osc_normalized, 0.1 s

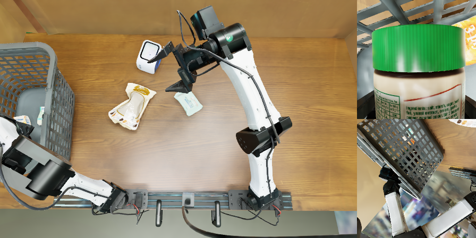R 344 94 343, -19 85 -49, -60 -50 -63, 91. L 195 624 105, -3 38 -92, 98 -18 -11, 67. Camera 11 48 914, 33 -1 -94, 1 -100 1

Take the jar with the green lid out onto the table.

[0.000, 0.000, 0.000, 0.000, 0.000, 0.000, -0.89, -0.002, -0.001, -0.007, 0.000, 0.000, 0.000, -0.25]
